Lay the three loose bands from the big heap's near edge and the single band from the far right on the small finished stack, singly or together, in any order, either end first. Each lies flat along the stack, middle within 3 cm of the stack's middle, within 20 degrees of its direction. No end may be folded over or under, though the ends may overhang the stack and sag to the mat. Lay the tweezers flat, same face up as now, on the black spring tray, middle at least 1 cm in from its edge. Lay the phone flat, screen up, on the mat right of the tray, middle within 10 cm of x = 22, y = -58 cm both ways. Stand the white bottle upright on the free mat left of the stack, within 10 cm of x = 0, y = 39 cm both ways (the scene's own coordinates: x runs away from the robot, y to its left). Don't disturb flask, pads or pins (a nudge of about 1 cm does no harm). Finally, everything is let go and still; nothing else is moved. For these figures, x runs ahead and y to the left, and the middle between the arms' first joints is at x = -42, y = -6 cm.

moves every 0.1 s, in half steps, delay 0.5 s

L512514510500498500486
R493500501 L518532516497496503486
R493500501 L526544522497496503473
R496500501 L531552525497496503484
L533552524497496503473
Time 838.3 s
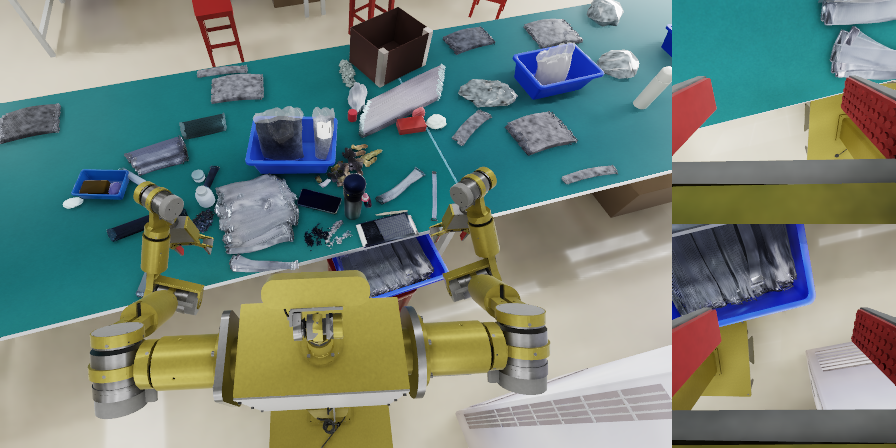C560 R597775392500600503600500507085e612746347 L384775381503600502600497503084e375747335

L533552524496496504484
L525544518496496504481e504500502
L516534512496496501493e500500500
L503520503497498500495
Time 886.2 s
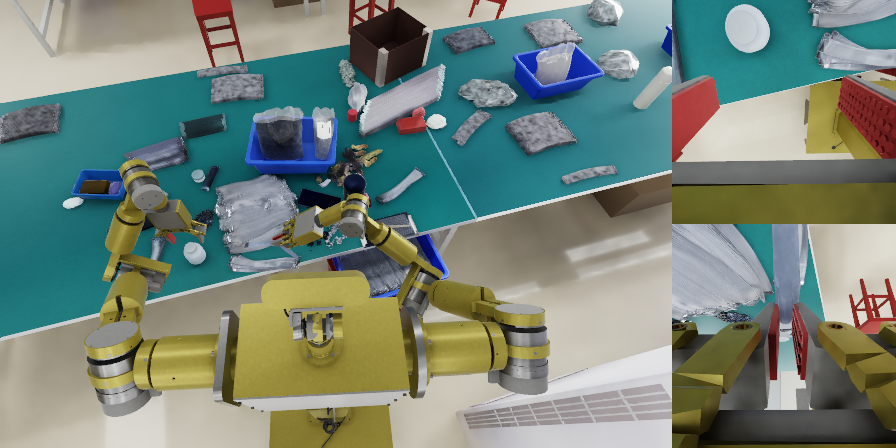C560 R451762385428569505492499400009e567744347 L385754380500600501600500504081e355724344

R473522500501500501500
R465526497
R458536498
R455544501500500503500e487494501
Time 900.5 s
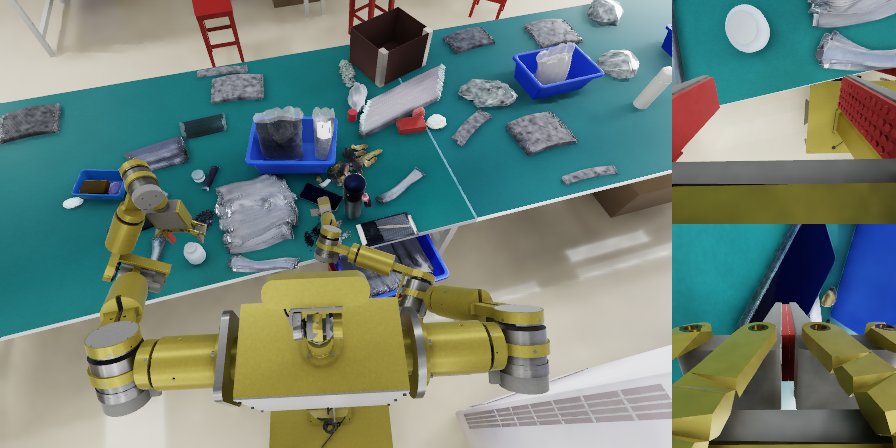C560 R493797447496566575482426565000e562745343 L385754380500600501600500504081e355724344

hold
hold
hold
R506506500
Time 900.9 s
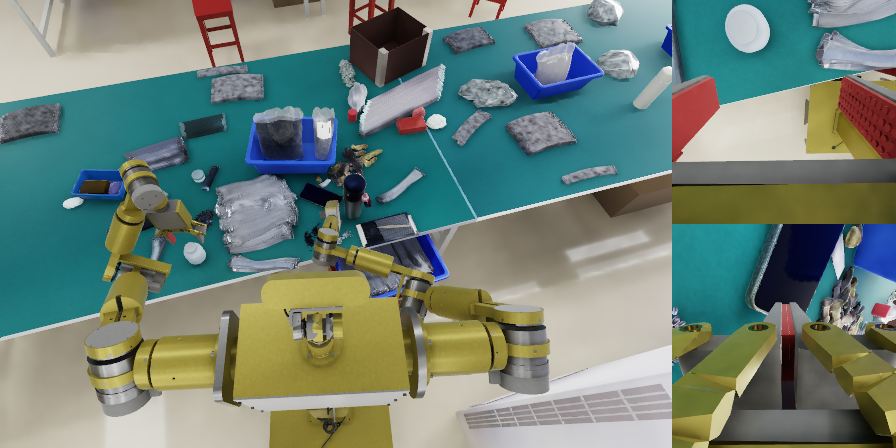C560 R502797444508567574489427567000e562745343 L385754380500600501600500504081e355724344

R513510499
R516512499e503526473
R513512499e497526467
R510516496
R510516499
R506512500e499512484
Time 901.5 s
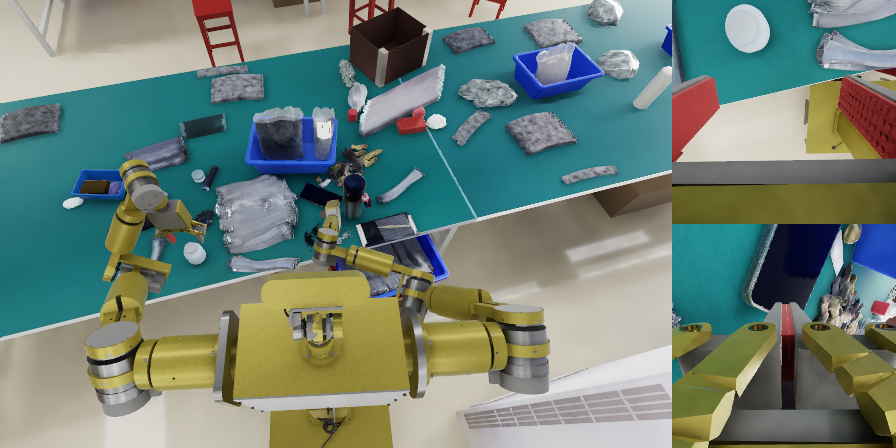C560 R503797444508567574489427567000e562745342 L385754380500600501600500504081e355724344

R503512500e496510484
R500516500
R493510501500498500500
R486504502
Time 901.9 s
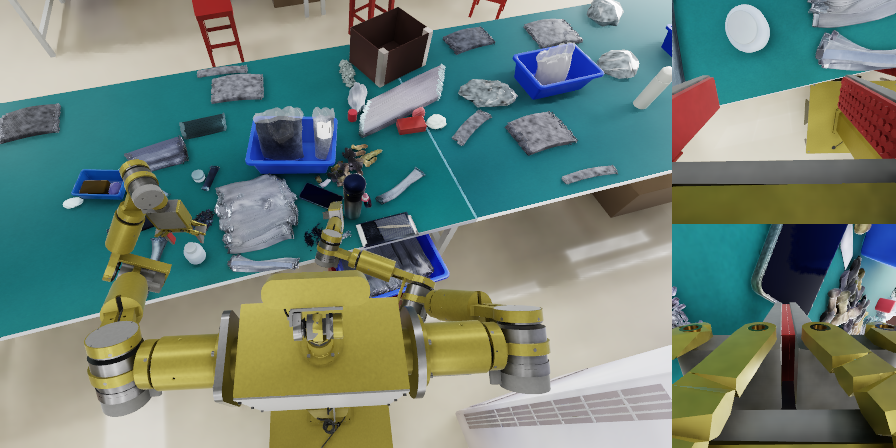C560 R505800444508567574489427567000e562748339 L385754380500600501600500504081e355724344

R485502498501496501500
R485498495501492501500e501510489
R485500492500492500500
R483502491
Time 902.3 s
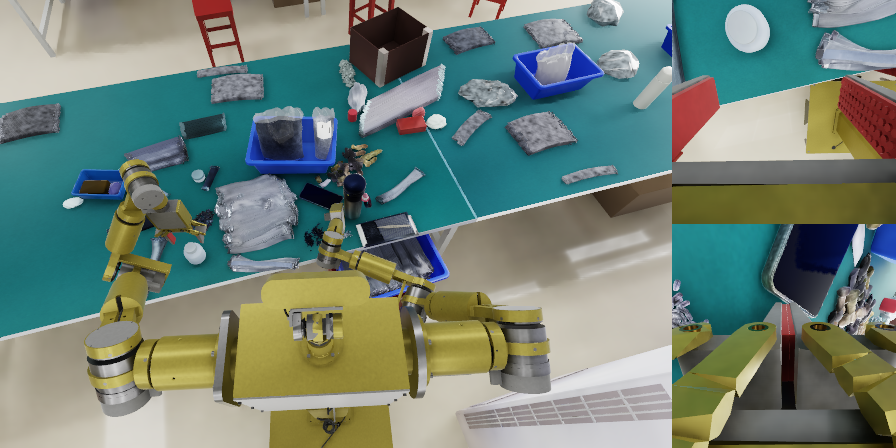C560 R506802444508567574488427567000e563749338 L385754380500600501600500504081e355724344

R483500494500496500500
R482498495500494500500
R482500492500494500500
R480500493501494501500
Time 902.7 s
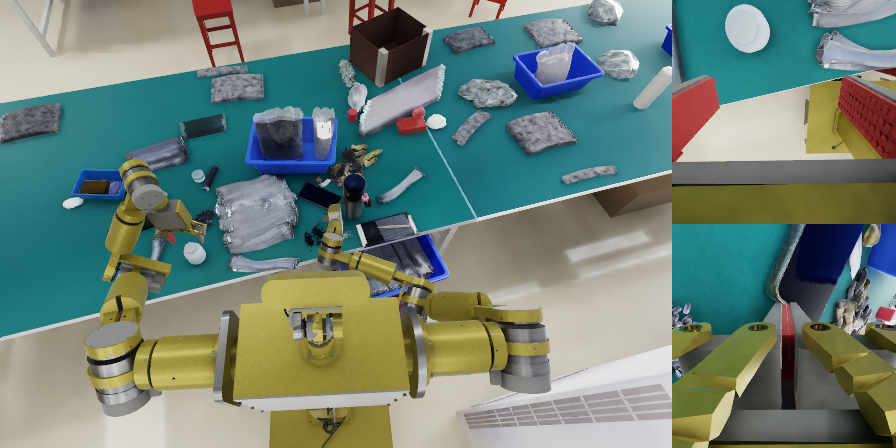C560 R503802444504566575486426566000e563750338 L385754380500600501600500504081e355724344

R482500495501494501500
R485500495500494500500
R482500495
R482500495499496501500
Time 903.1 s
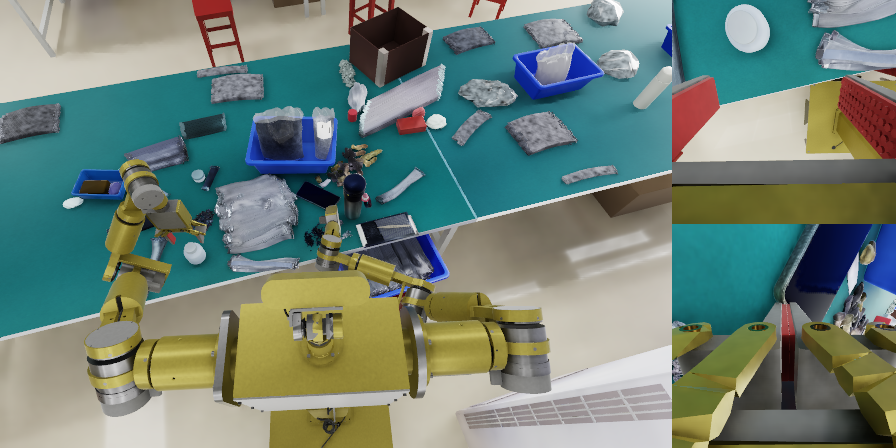C560 R499802442502566575484426565000e562750337 L385754380500600501600500504081e355724344

R485500498501494501500e500504494
R483500496501494501500
R482502495
R482500498500496500500
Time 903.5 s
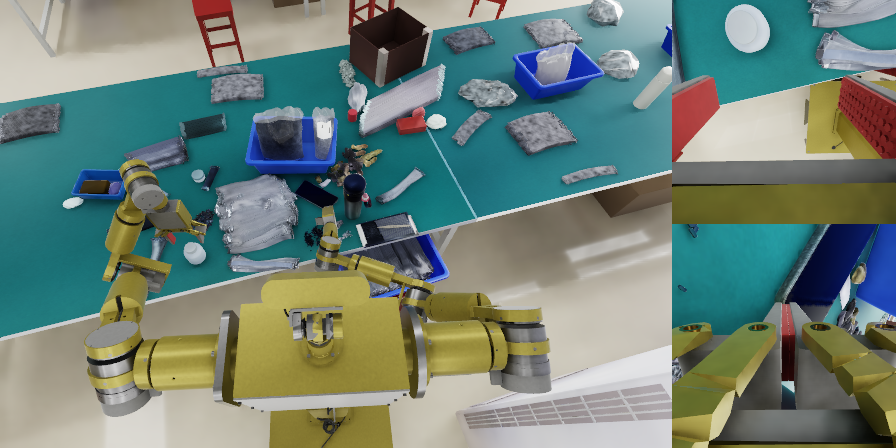C560 R494803441498566575481426565000e562750337 L385754380500600501600500504081e355724344

R482498501501494501500
R483498499500494503500
R483500499
R482500501500496500500
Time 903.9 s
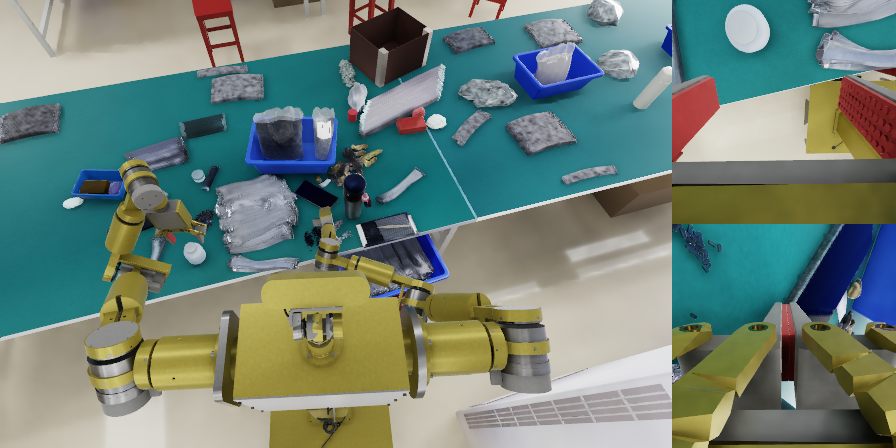C560 R491803440495566575480426564000e562750337 L385754380500600501600500504081e355724344

R484498501501496501500
R482498501501496501500
R489500499
hold
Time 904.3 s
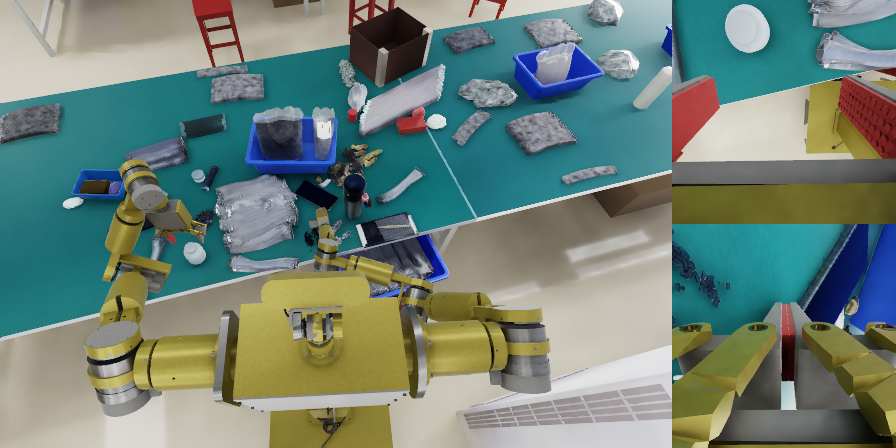C560 R487803440491566575478426563000e562749338 L385754380500600501600500504081e355724344

hold
hold
R500482503500498497506
R500466506500496494506
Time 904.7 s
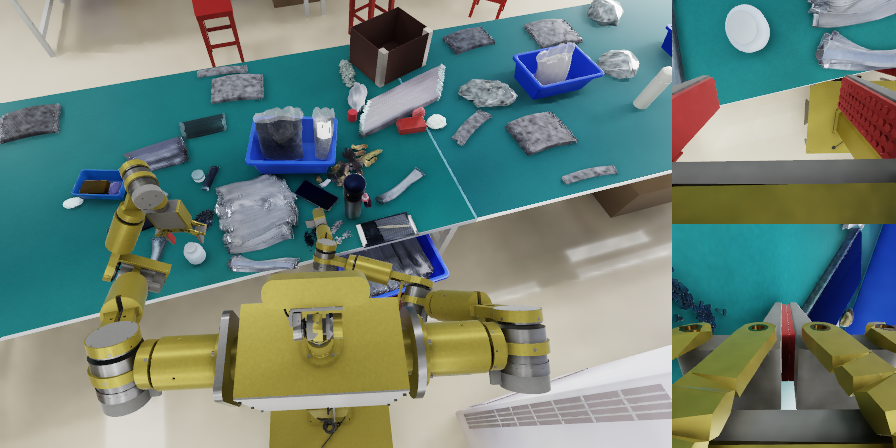C560 R483802440488565575477425562000e561748340 L385754380500600501600500504081e355724344

R500474508504478478515
R498486510507460461515
R501488513509458457524e503500500
R502490514509460457516e495504494
R499496511508460458524
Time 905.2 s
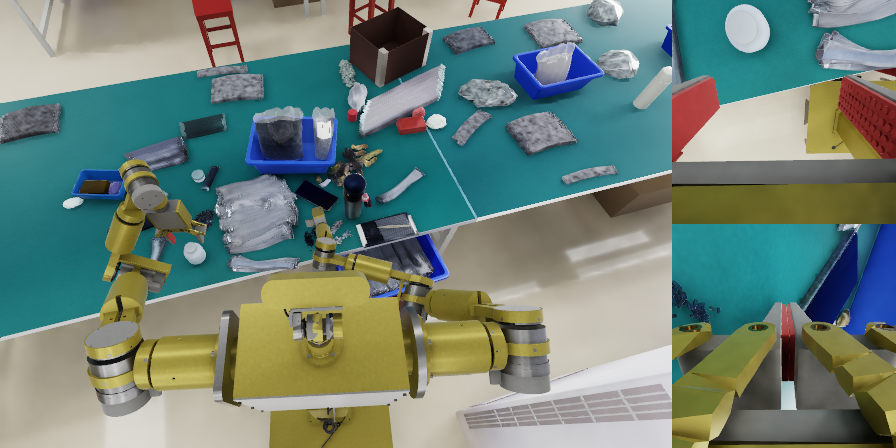C560 R483799440489566574474426562000e562747341 L385754380500600501600500504081e355724344

R499494514509460457516
R501490516509460457524e498492507
R501490516509458457516e494496500
R499494514508460458524
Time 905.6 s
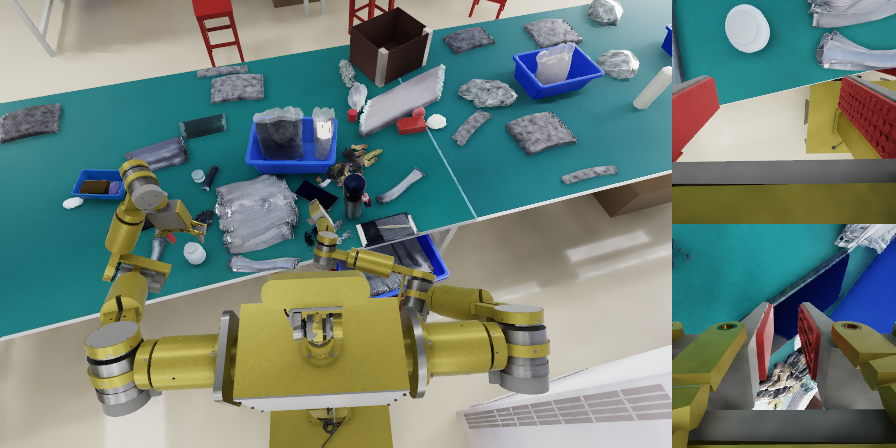C560 R483796443487566574434438543026e563744344 L385754380500600501600500504081e355724344

R498492515508460455516
R501490516509460457524e495490507
R501490516509458457516e493498498
R500498506504478478511
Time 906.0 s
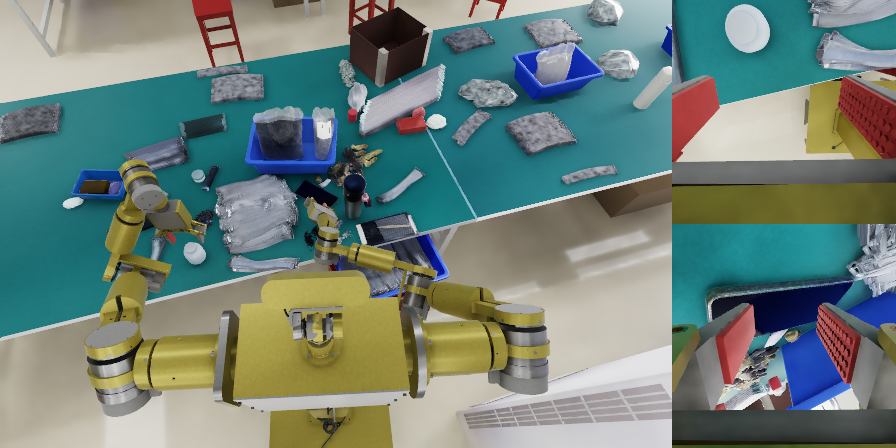C560 R483794446485566574408464513053e563742347 L385754380500600501600500504081e355724344

hold
hold
hold
R505506523501502504500
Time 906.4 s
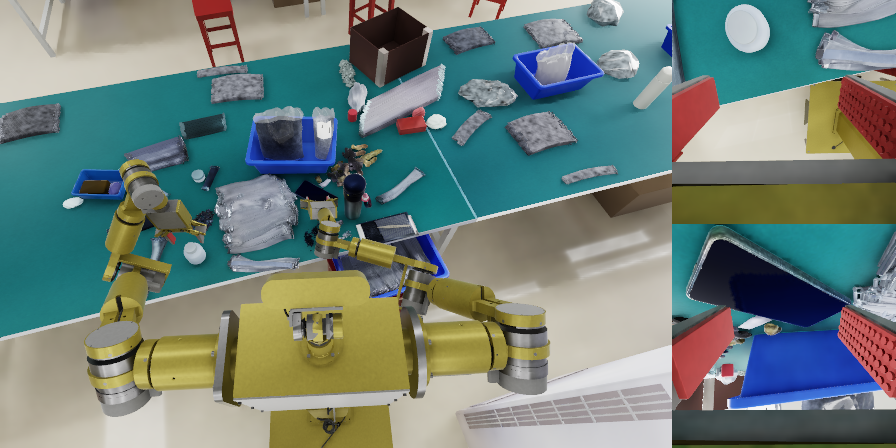C560 R483793449485567573402499480079e563740349 L385754380500600501600500504081e355724344

R509512543504504510500
R517518560505506514500
R522524572506508516500e499500499
R519520559506506513500e494498497
R512518540502504511500
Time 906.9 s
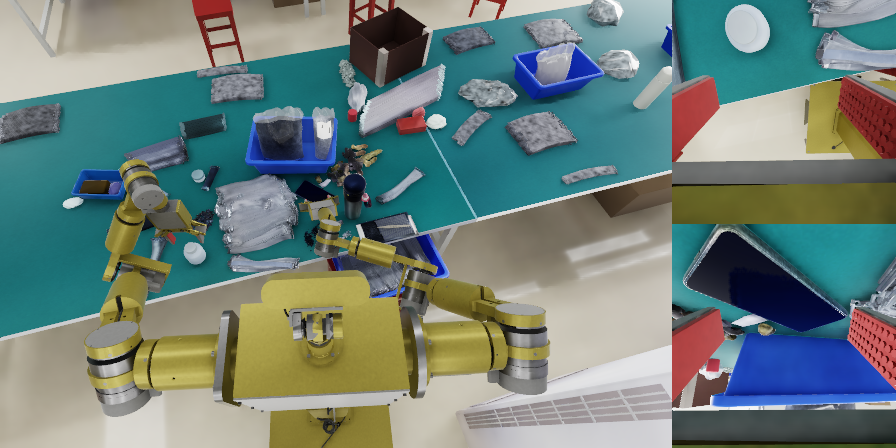C560 R482794450483566573402499479082e563739349 L385754380500600501600500504081e355724344

R506506522
R504502504
R501500501
hold
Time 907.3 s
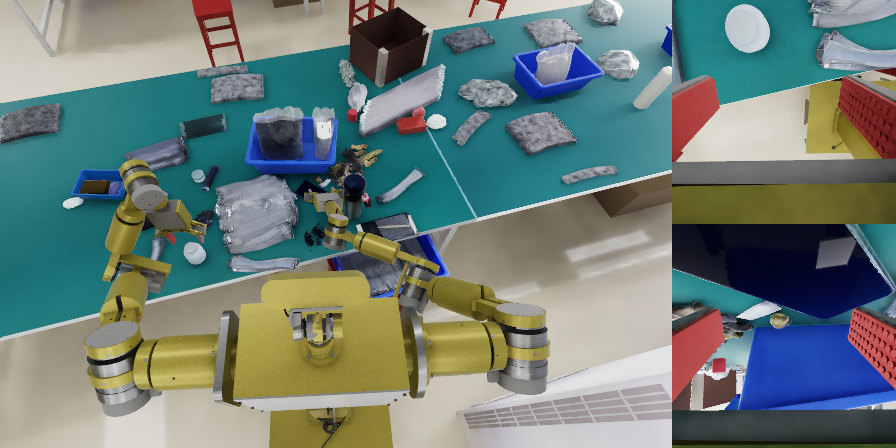C560 R486798464480561577402489483082e564739350 L385754380500600501600500504081e355724344

hold
hold
R501508501
R503516500
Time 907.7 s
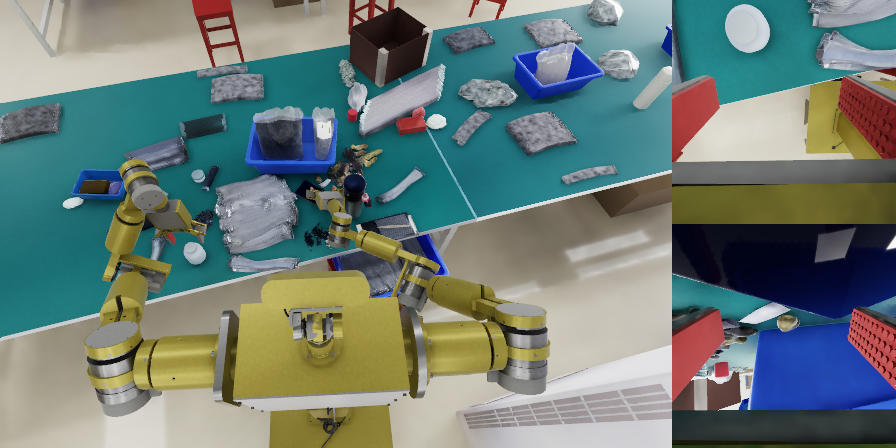C560 R487799467479560577402486484082e564738350 L385754380500600501600500504081e355724344

R503516500
R501516501
R499512496
R498508489
R498504486499504499500
R499502484499506499500
R498500483500508500500
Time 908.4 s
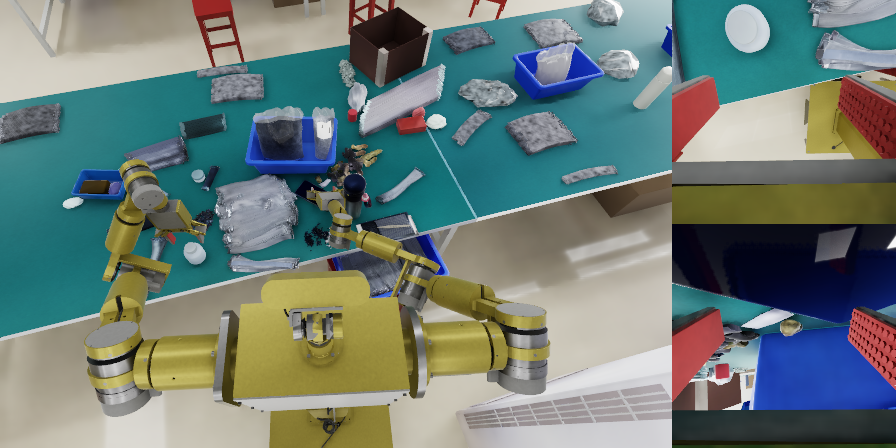C560 R488802467479560577402486484082e564738350 L385754380500600501600500504081e355724344

R497500481497508500500
R497500481497506500500
R498500483499506501500
R497502481
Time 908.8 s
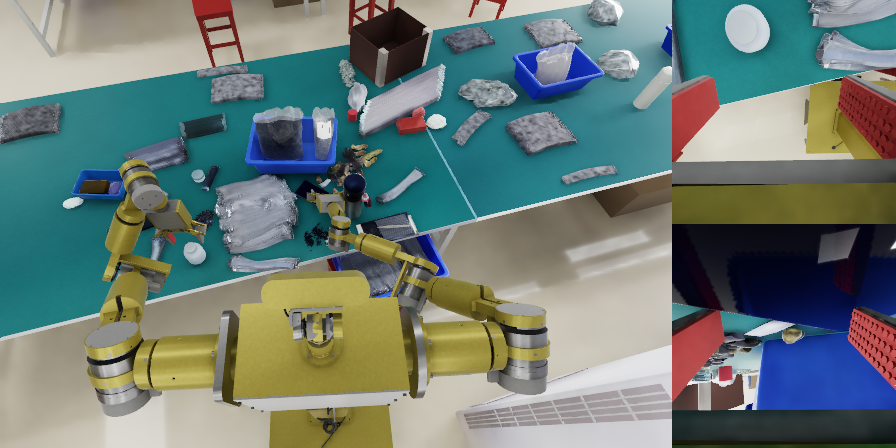C560 R487803465481560578402487487082e563739349 L385754380500600501600500504081e355724344

R494502481497504500500
R494502481e496500498
R495500483499500501500
R495502483497496500500
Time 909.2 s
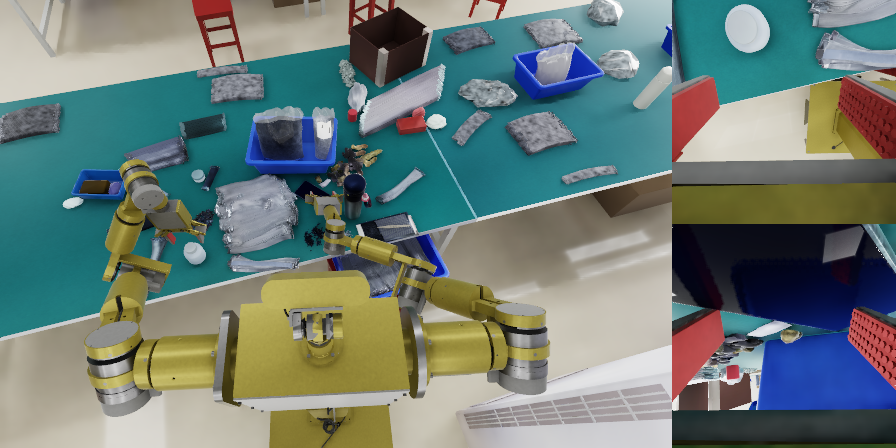C560 R487802461486561578401487492082e561738349 L385754380500600501600500504081e355724344

R495502483497496500500
R497502481499496501500e502528476
R495502480497496503500e501530472
R497506479496494501500
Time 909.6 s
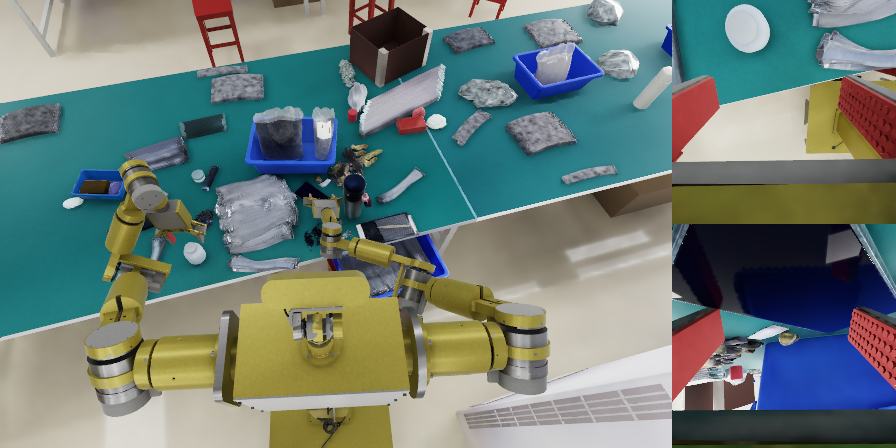C560 R486802458487562578401488493082e561739348 L385754380500600501600500504081e355724344

R494504481497490500500
R495504483499488501500
R497502481497488503500
R499504482496488501500
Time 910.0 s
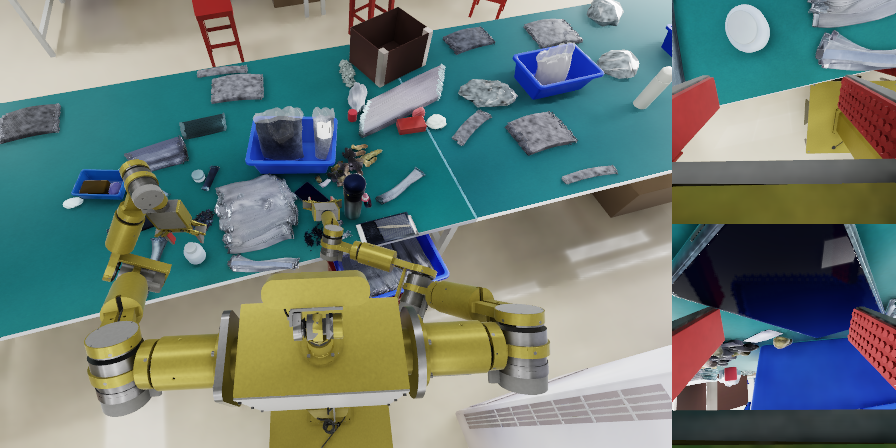C560 R485801454484563576401488489082e564743346 L385754380500600501600500504081e355724344

R498502483497488500500e515518487
R497504481497488500500e513518485
R495504480496488501500
R494502497496488501500
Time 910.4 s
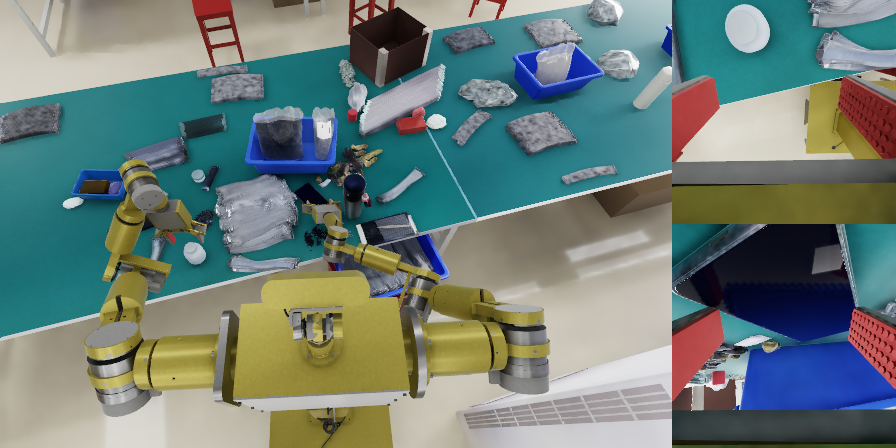C560 R484801450477564573403488480082e567747344 L385754380500600501600500504081e355724344

R494502511497486500500
R500500500500500500500
R500500500500500500500
hold
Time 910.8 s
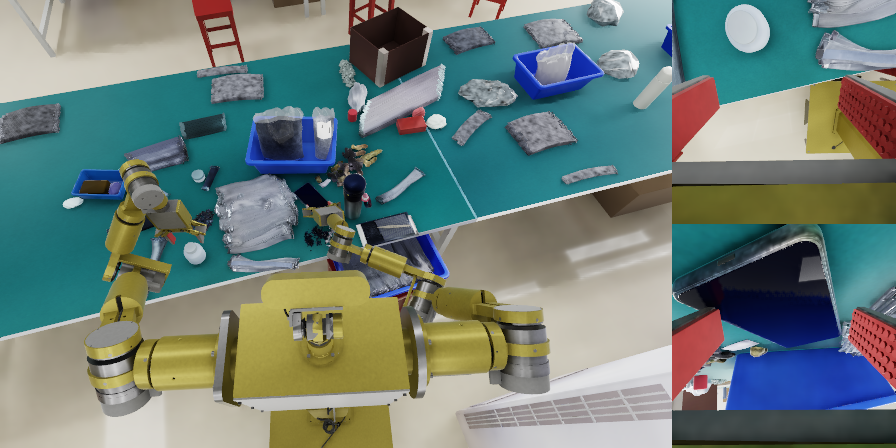C560 R482801446470566569405488470082e571750342 L385754380500600501600500504081e355724344

hold
hold
hold
R493494507502488493500
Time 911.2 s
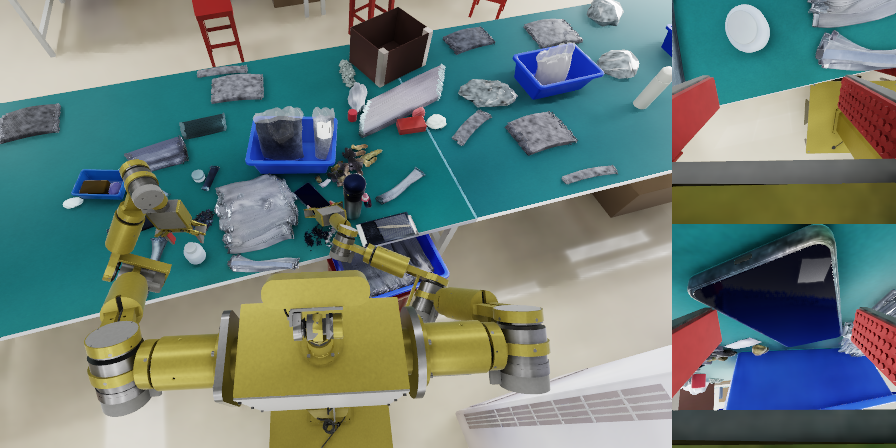C560 R484801446470566569405489470084e573750342 L385754380500600501600500504081e355724344

R482486513505478487500
R479492522507464480500
R479502527508450473500
R488510522508464476500e491474519
R495514515508482482500e473496495
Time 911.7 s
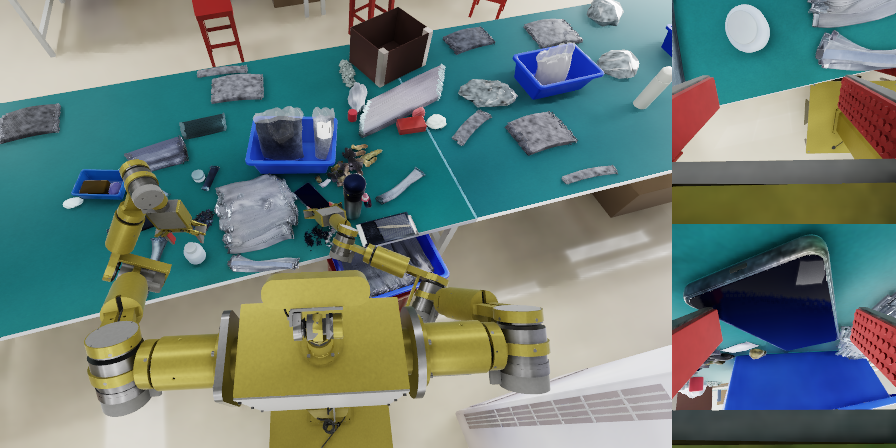C560 R483801446469567568407491465084e573748345 L385754380500600501600500504081e355724344

R496510504505494493500
hold
hold
hold
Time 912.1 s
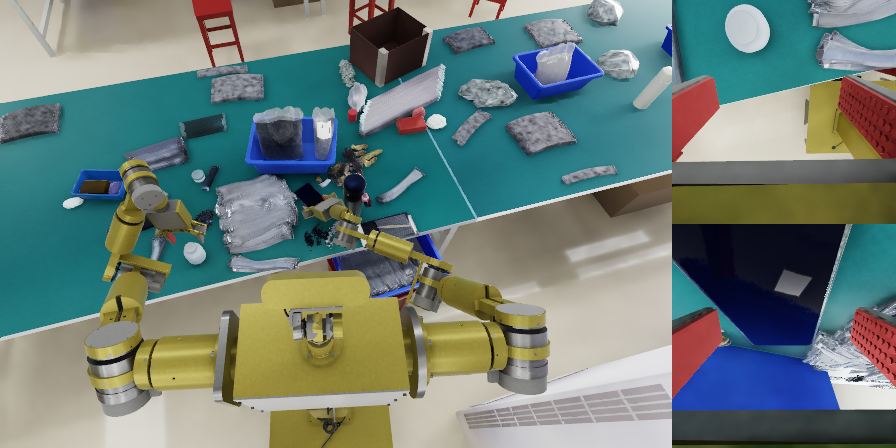C560 R479800452462568562421510440084e574742351 L385754380500600501600500504081e355724344

hold
R506502500
R514504501499498499500
R513506502
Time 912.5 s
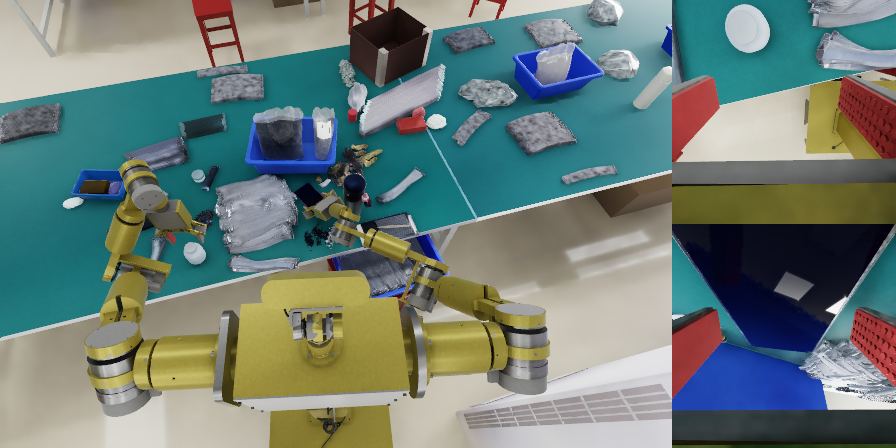C560 R479802452462569562423514438084e572742351 L385754380500600501600500504081e355724344

R505502506499500501500
R503504503497500506500
R501504501494500508500e505508493
R503508500492500510500e504506496
R500508500492500510500
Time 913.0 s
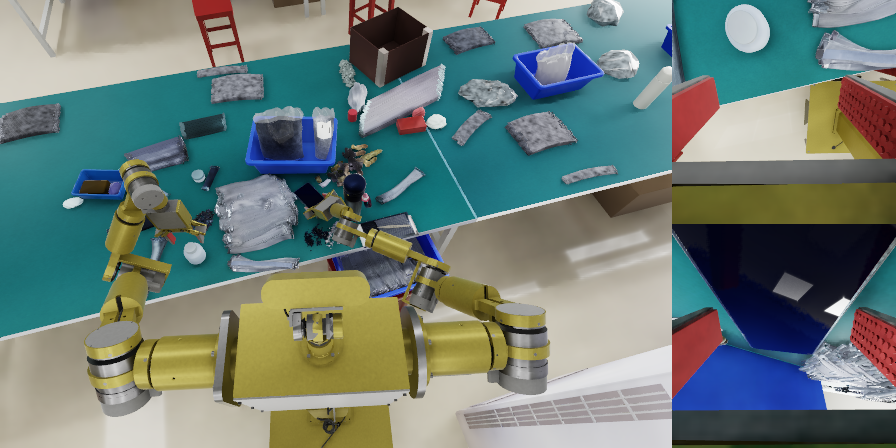C560 R480803452462570561424513437084e574742351 L385754380500600501600500504081e355724344

R501506501493500507500
R501506501494500505500
R503504500
R500500500500500500500
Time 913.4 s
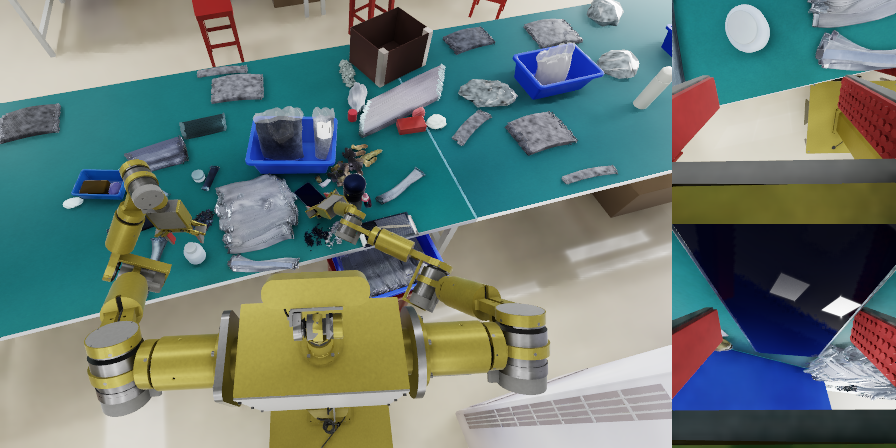C560 R480804453458570558423507436084e575742351 L385754380500600501600500504081e355724344

R500500500500500500500
R496508496
hold
R501500499
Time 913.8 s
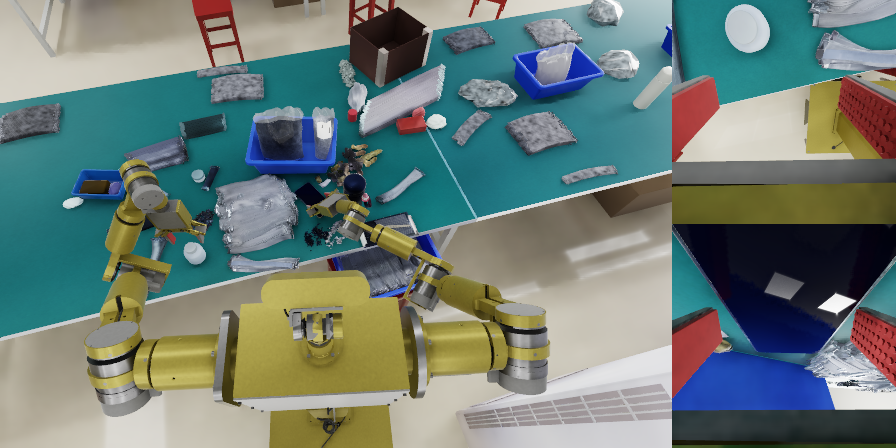C560 R480804453455570556424503436084e576742351 L385754380500600501600500504081e355724344

hold
hold
hold
hold
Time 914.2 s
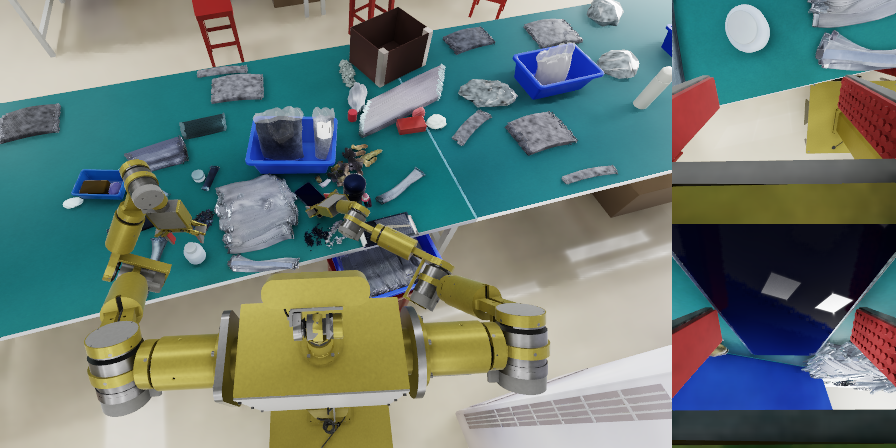C560 R480804453455570556424503435084e576742351 L385754380500600501600500504081e355724344

R501502501498502504500
R501504501
R500500500
R500500500
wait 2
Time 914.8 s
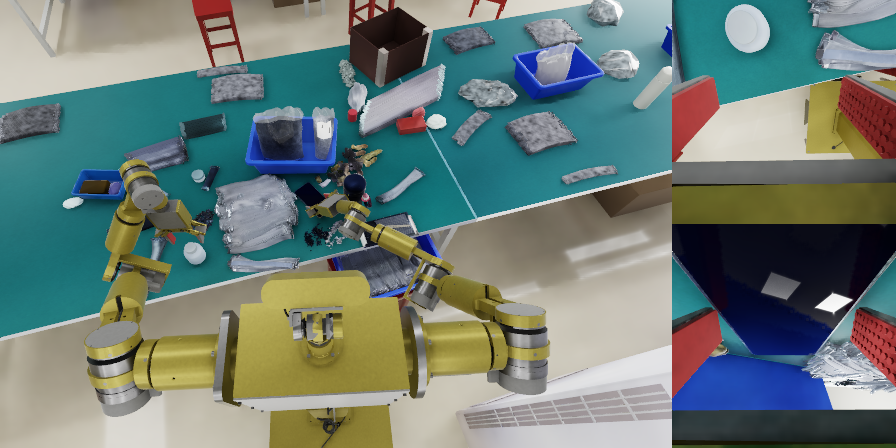C560 R480804453454569556423501436084e576742351 L385754380500600501600500504081e355724344

R500500500500500500486
R500500500500500500486
R500500500500500500490
R500500500500500500490
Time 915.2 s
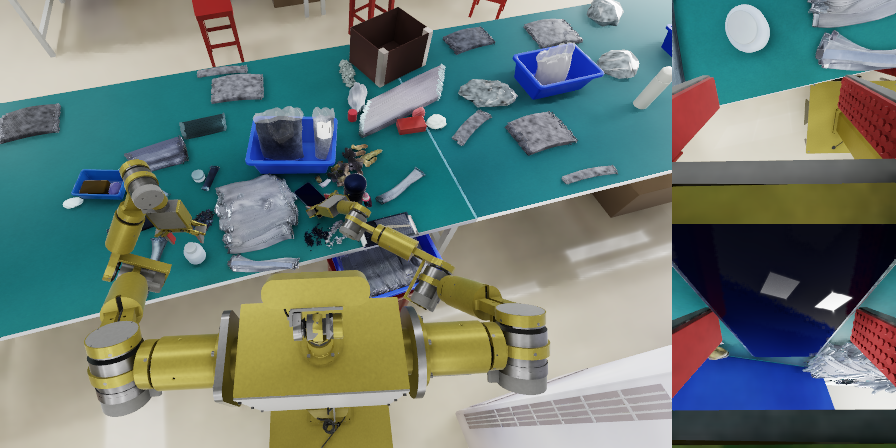C560 R480805453454569556423500436084e576743351 L385754380500600501600500504081e355724344

R500500500500500500490
hold
hold
hold
hold
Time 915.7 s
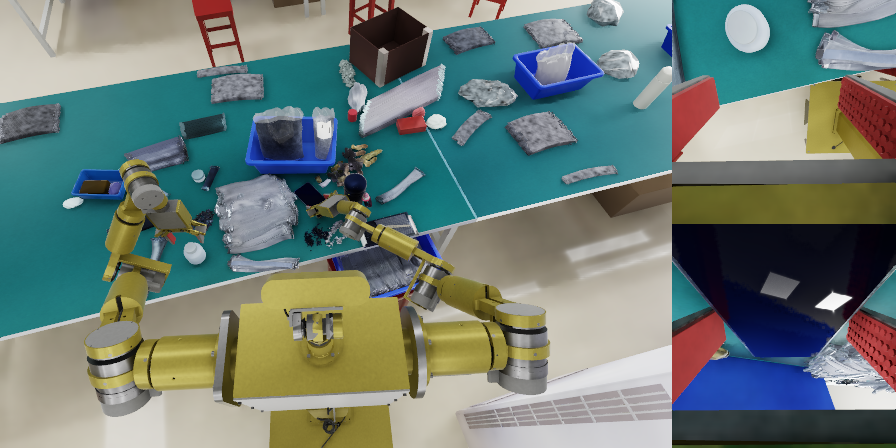C560 R480805453454569556423500436080e576743351 L385754380500600501600500504081e355724344

R500496500501506499490
R500494500501512499490
R499488499500512500490
R500484500500512500490
R499476501500510500490
R497470497500508500490
R499470499500508500490
R497476500e502488511
R499486501e507490510
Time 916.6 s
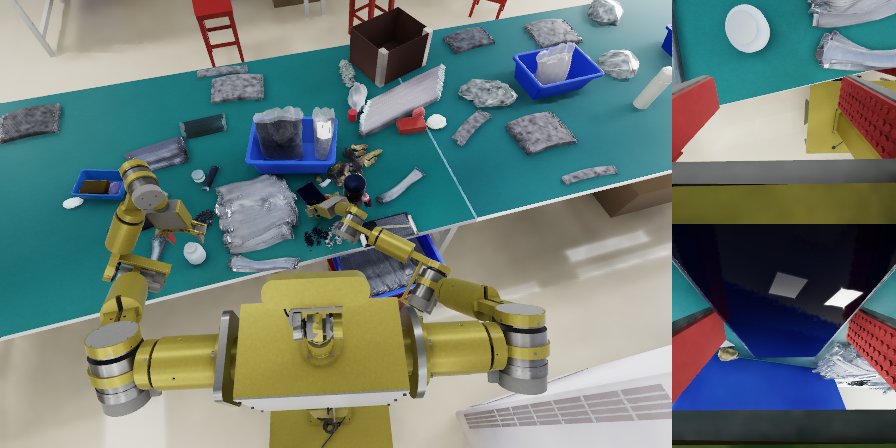C560 R482803453461570560417501444080e573744349 L385754380500600501600500504081e355724344

R501494501
hold
hold
hold
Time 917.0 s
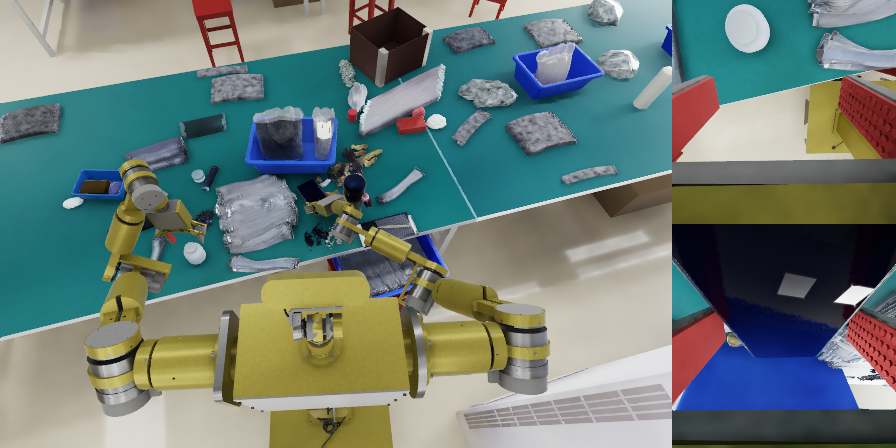C560 R481798452464570561414500449080e571743349 L385754380500600501600500504081e355724344

hold
R492480497500504500490
R480458493500508500490
R468424489501510501490
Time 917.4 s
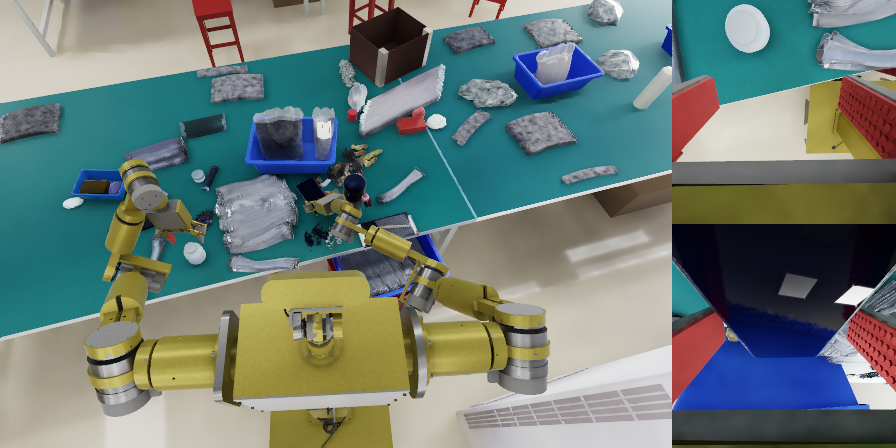C560 R481797452464570561414500449080e571742350 L385754380500600501600500504081e355724344

R461400484501512501490
R464384487500506500490
R469374490e483430540
R503376497
R534380502499500499490
R569396507496504498490
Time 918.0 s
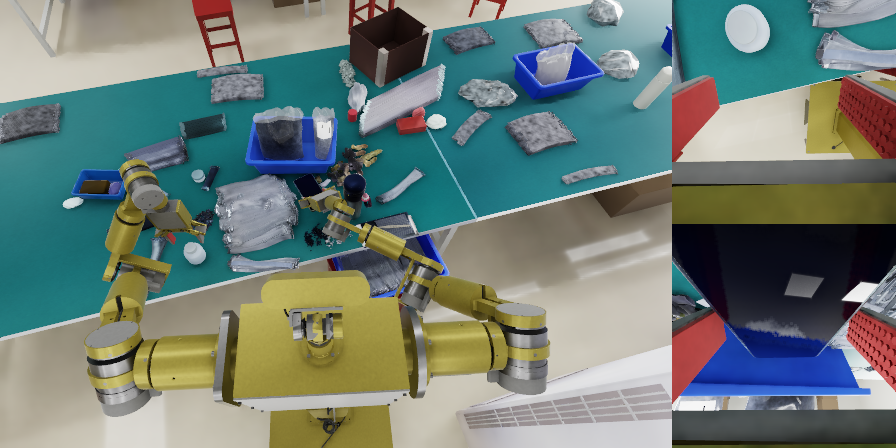C560 R476783450469570564410501456080e566737352 L385754380500600501600500504081e355724344

R593416510494504497490
R608438512494504497490e575468540
R618450514496506498490e588472537
R631468516496510498490
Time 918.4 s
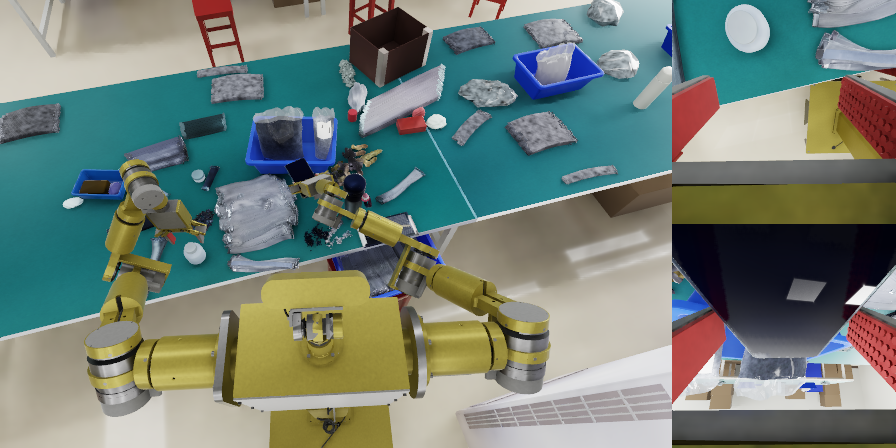C560 R476757449470571563410501457080e565726358 L385754380500600501600500504081e355724344

R630480514497512500490
R630492514499512499490
R631500513499512499490
R628508510499512499490
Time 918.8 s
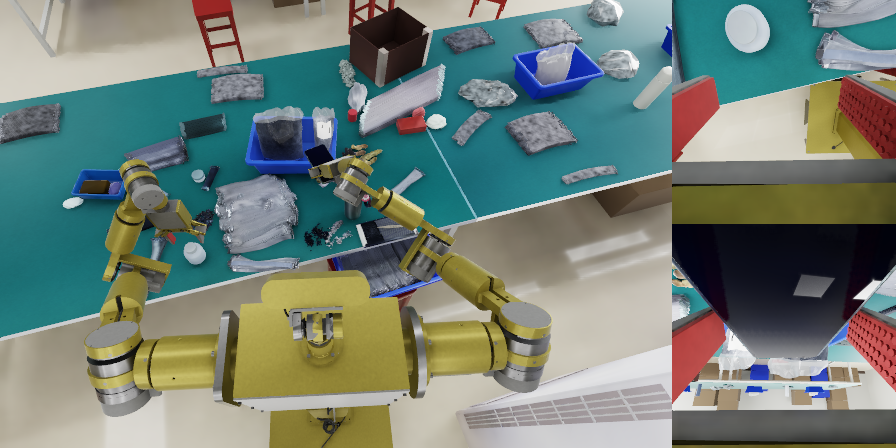C560 R498742450473575561409500460080e576720364 L385754380500600501600500504081e355724344

R631514510497514497490
R628526507497512500490
R626538504500510500490e562550465
R622554500501508499490e560564450
